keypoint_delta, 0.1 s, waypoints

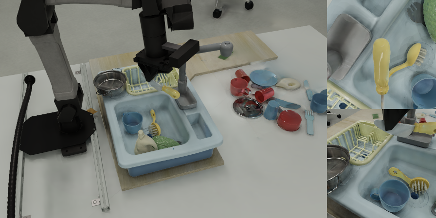R -43 524 687, 11 99 -5, -59 2 -81, 2. Camera 701, 0 68 73, 100 0 0

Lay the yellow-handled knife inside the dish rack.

R471508537508498499523498501
